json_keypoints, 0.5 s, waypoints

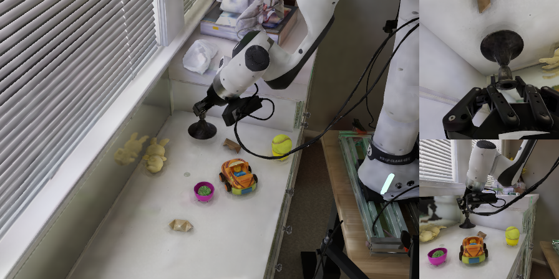R 557 -133 124, 44 -42 -79, 69 72 -1, 41. Camera 477 1007 959, 4 -77 -64, -100 -5 0
{"arm": {"points": [503.8, -82.3, 218.8, 535.6, -155.3, 124.1, 577.5, -111.3, 123.7]}}

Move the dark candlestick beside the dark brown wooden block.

{"arm": {"points": [496.6, -89.3, 197.0, 542.0, -149.3, 102.9, 556.8, -134.4, 102.9]}}
